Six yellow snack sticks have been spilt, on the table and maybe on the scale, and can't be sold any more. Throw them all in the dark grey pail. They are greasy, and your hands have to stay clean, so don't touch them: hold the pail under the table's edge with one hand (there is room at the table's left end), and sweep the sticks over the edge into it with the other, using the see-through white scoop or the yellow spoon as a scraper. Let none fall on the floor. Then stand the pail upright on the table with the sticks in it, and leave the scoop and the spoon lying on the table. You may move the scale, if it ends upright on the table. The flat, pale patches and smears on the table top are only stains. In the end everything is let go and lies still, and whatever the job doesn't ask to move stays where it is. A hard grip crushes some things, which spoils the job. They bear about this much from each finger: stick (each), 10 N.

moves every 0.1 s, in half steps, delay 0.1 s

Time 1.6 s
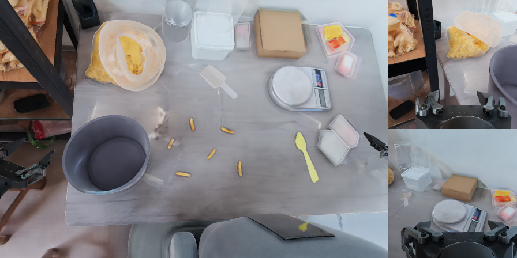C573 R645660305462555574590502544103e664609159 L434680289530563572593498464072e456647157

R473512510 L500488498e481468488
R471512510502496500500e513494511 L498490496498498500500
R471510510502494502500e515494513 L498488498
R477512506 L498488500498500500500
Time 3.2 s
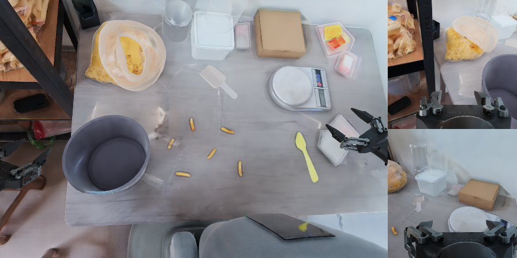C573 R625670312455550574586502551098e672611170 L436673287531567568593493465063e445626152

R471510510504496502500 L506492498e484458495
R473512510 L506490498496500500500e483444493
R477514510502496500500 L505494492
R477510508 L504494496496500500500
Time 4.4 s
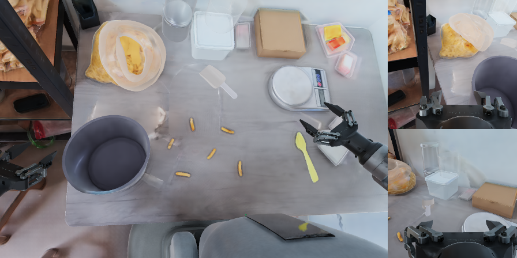C573 R610677318449545573582502557098e680613184 L441670285532571563593487467062e440604151

R479510508502498502495 L508498499496500500500e492456505
R477510510502498502495 L508500497e487442507
R477514510502498502500 L510504495496500500500
R475512510502496502500 L510502495
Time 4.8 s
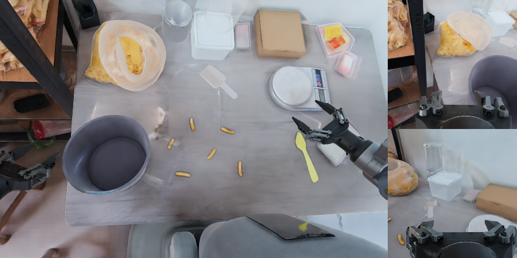C573 R606679320447544573582502558093e682613189 L442670284532572562593486467062e439598151

R477514510 L510500497496500500500e494468506
R477512512502498500500 L508500497e493460508
R475512510504496500500 L510502495496500500500
R479512508 L508502497
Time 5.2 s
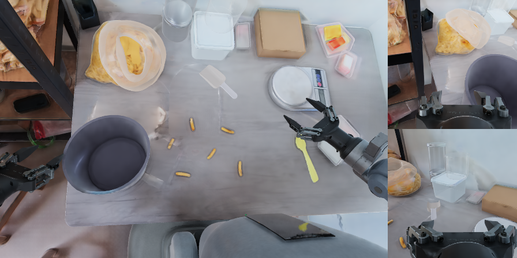C573 R601682322445542572580502559093e685612197 L444670283533573560594484468062e438593152

R481512509502498500500 L508500497498500500500
R477512510e505506535 L508500497496500498500
R477512512502496502500e504514530 L508500497e496482506
R477510512 L508500499498500500500e496482506
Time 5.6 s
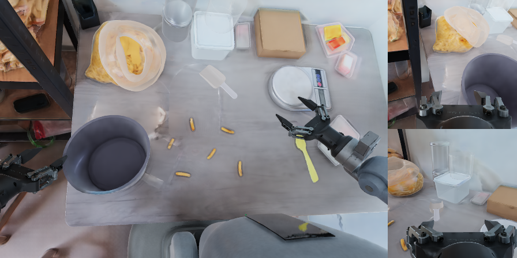C573 R596684323444541572579502561093e687613204 L446670283533574559593483469062e438592152

R479512512502498500500 L508502497496500500500
R477512512502498500500 L510500497
R477512512504498502500 L510500499498500500500
R479508512 L508500499
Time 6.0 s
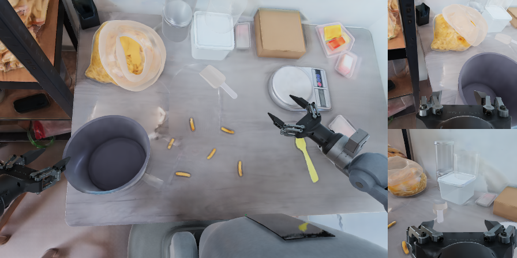C573 R591687325442539571578502563093e686619207 L448671282534575557593481469062e438590153

R481512511502498500500 L504500498
R479510512502496500500
R477514510
R477512512502498502500
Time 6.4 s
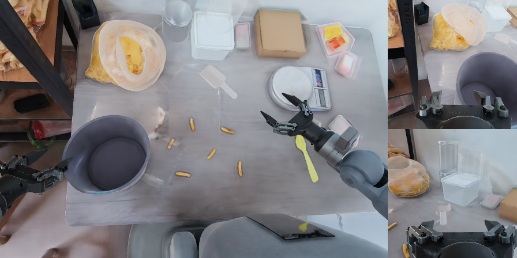C573 R586689327440538571577501564093e683628207 L448671282534575557593481469062e438590153

R475512512504496502500 Le498490504
R479512512 Le498490504
R479512512502498500500
R479510510
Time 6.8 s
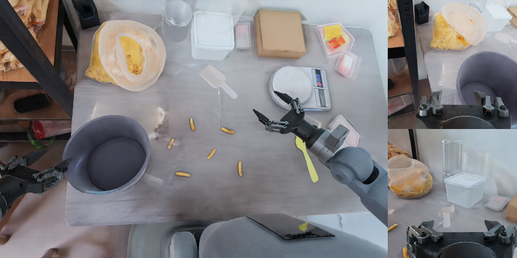C573 R581691329438536570575501566093e680636208 L448671281534575557593481470062e438589153

R479512508502498502495
R479512510502496502495
R479514510
R481512511e480532502
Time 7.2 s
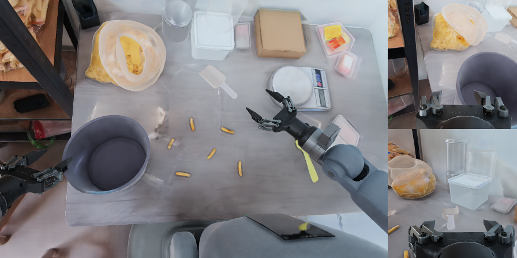C573 R576694331436534569574501568088e676643209 L448671282534575557593481469062e438589153

R481510509502498502500e482530501
R485508509
R489510509
R487508507502498500500
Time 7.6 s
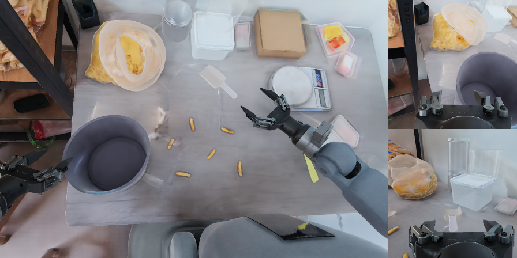C573 R573696333435533569573501568088e673647210 L448671282534575557593481469062e438589153

R488506505
R490506505
R492506505
R494506506
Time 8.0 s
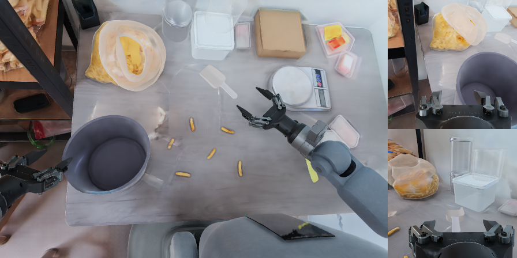C573 R570697334435532568572501569088e671650211 L448671282534575557593481469062e438589153

R494506504500498500500
R494506504
R494504506
R492504503
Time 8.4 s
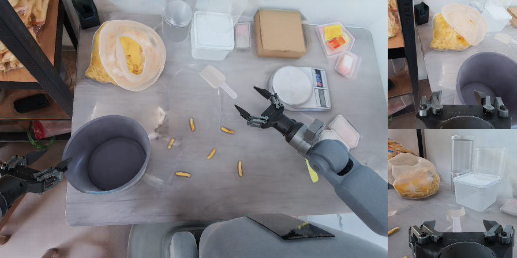C573 R569698334434532568572501570088e670651212 L448671282534575557593481469062e438589153

R492504503502498500500
R494506506
R494506506
R492504503
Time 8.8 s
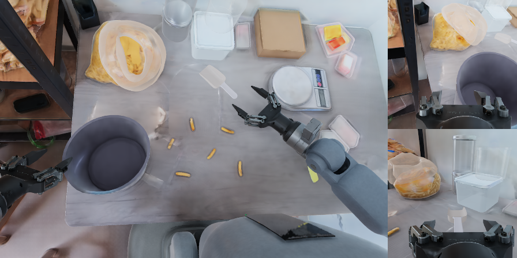C573 R567698335433531568571500570088e669653213 L448671282534575557593481469062e438589153

R492504503
R494504504
R498504504
hold
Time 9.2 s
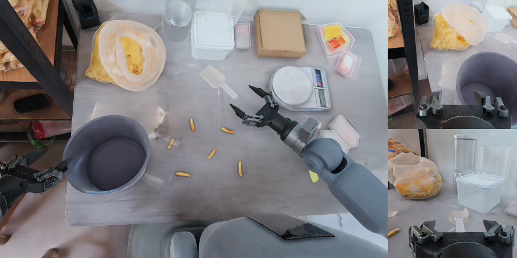C573 R566699335433531567571500570088e668654214 L448671282534575557593481469062e438589153

hold
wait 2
R493508508502500500490
R487514515502498500490
R487516515500498502493
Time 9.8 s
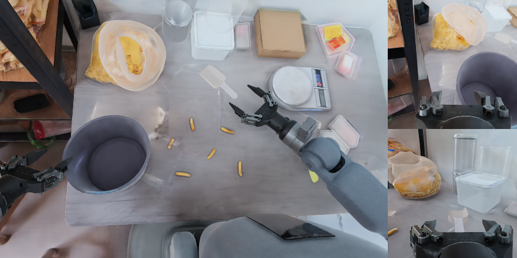C573 R565700336433531567571500571083e667655214 L448671282534575557593481469062e438589153

R493512515500500500489 L503508508498500500492
R491514513500500500490 L509518515498500500492
R489514513500500500493 L511524515498500498494
R489514513 L509522515
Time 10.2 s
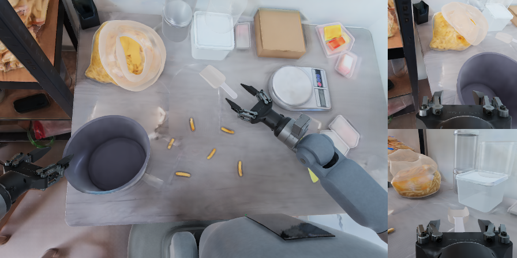C573 R563703339433531567571500571070e664659217 L450673284534576556593481469056e436590155

R489512513500500500490 L507522517500498500492
R491510511500500500490 L509522515500498500492
R493510510500500500493 L513522515500500498494
R491512509 L513522517
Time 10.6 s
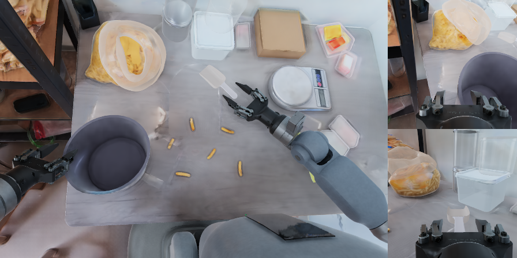C573 R560705342433531567571500571060e661662219 L452678288534575556593481470048e432592159

R491512511 L509522515
R491510511500498500492 L509522515498500500495
R491510513500498500492 L509522515498500500495
R491512513500500500494 L509524515
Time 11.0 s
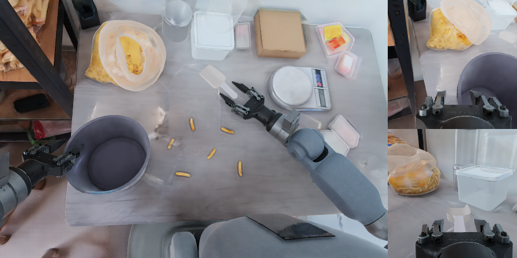C573 R559708344432531567570500571055e659663221 L454681291534576556593481470045e429593163

R491510509 L505520512
R496504504500500500460 L502510506500500500460
R500500502502500500460 L498502500500500500460
R502500502500500500460 L498502500500500500469
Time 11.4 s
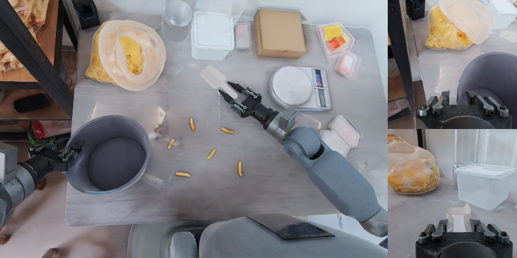C573 R557709345432531567570500571032e658665222 L455684293534576556593481470022e426594166

R502500500500500502477 L498502500500498500488
R500500500500500500477 L496502500500498500491
R502500500500500500477 L496502498500500500491
L498502498500500500491
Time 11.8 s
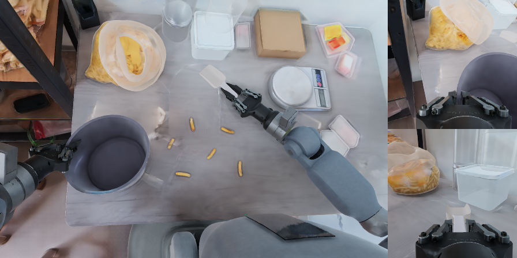C573 R557709346432531567570500571024e658665222 L455684293534575556593480470010e426594166

hold
hold
R502488498 L498492498
R504478496 L498480500498500498491
R504470494 L502470502
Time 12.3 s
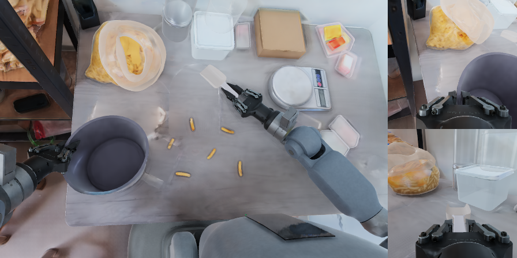C573 R558708345432531567570500571024e658664222 L454684292534576556593480470010e427594165

R504468494 L504468504
R502468494e505496488 L508468505
R502468494e503498486 L512468505502502496491
R501470492 L510468505e502486498
